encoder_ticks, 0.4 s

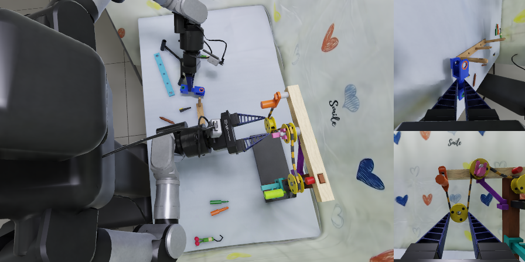R joints -41 -17 74 -96 76 83 8, 458 6 317, 93 4 36, 5 -100 -1, 45. L joints -39 71 -68 -68 -38 -62 -46, 280 268 51, -6 -71 -70, -26 -66 70, 16. Camera 254 -169 970, 3 27 -96, 99 -12 0
1586,1850,2895,960,2918,2991,2140,45,1603,2851,1272,1274,1614,1339,1523,16

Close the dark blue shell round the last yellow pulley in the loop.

1582,1852,2904,974,2916,2997,2151,32,1603,2851,1272,1274,1614,1339,1523,2
